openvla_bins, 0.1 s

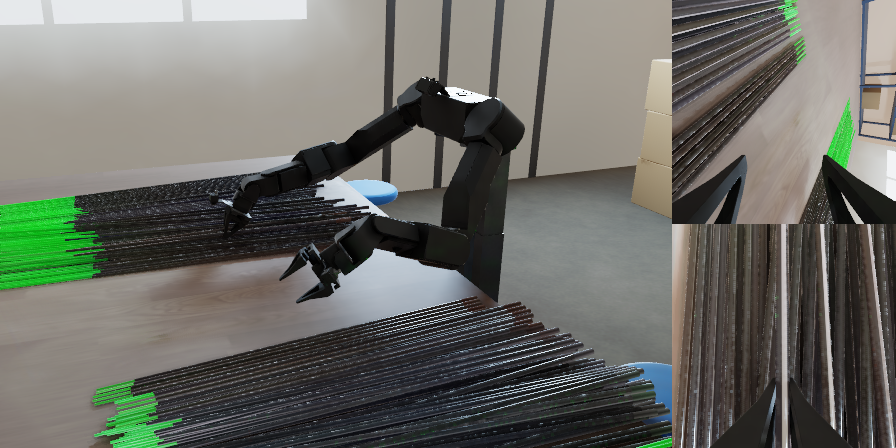R -347 32 2115, -48 86 14, -31 -32 90, 9. L -94 139 1444, -82 57 5, -57 -80 -21, 60. Camera 805, 0 -94 -34

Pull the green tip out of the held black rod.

129 130 129 128 128 128 0 128 128 128 128 128 128 154
